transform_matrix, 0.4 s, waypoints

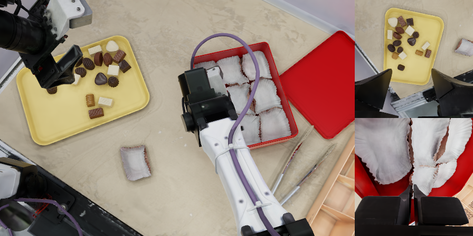R 370 -26 28, 48 -22 -85, 59 -63 50, 2. L 264 348 179, 43 -23 -88, -45 -89 1, 87. Camera 153 -2 751, 22 14 -96, 53 -85 0
right matrix: 0.644 0.594 0.482 0.370 0.745 -0.629 -0.221 -0.026 0.171 0.502 -0.848 0.028; gripper: 0.002
left matrix: 0.785 -0.450 0.426 0.264 -0.389 -0.893 -0.227 0.348 0.482 0.012 -0.876 0.179; gripper: 0.087

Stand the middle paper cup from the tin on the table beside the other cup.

right matrix: 0.643 0.593 0.485 0.364 0.746 -0.627 -0.222 -0.016 0.172 0.505 -0.846 0.119; gripper: 0.001
